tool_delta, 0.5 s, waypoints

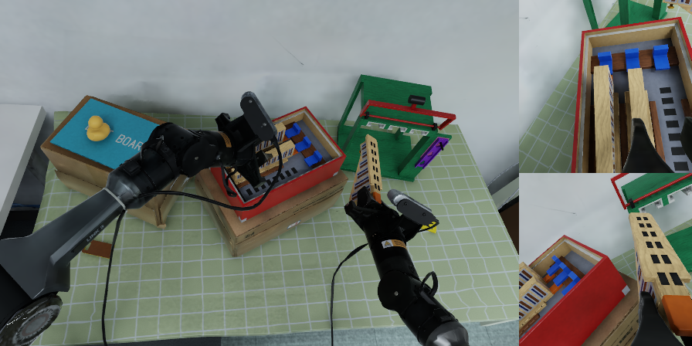R 274 616 322, 1 35 94, 87 45 -18, 18. L 53 560 382, 57 67 47, 50 18 -85, 31. Camera 849, 8 86 51, 100 -9 0

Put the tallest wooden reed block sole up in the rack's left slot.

R485543527490512455486 L491488519485492486499
